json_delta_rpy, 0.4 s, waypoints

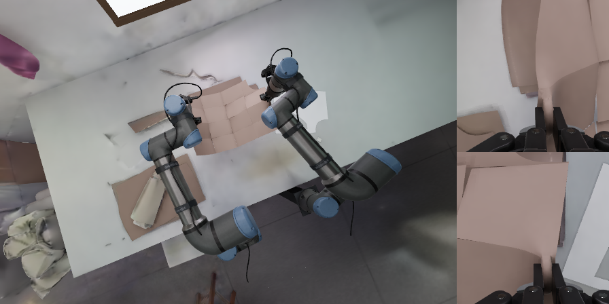R 664 -217 300, 0 -1 -100, -4 -100 1, 9. L 686 219 301, 0 0 -100, -22 -98 0, 9. Camera 409 122 1238, 8 -3 -100, -37 -93 0

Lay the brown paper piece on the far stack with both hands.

{"right": {"position": {"x": 103.9, "y": -2.9, "z": -122.7}, "rotation": {"roll": 0.0, "pitch": -0.1, "yaw": 0.0}, "grip": 0.00}, "left": {"position": {"x": 105.7, "y": 3.1, "z": -123.1}, "rotation": {"roll": 0.0, "pitch": -0.1, "yaw": -0.1}, "grip": 0.00}}
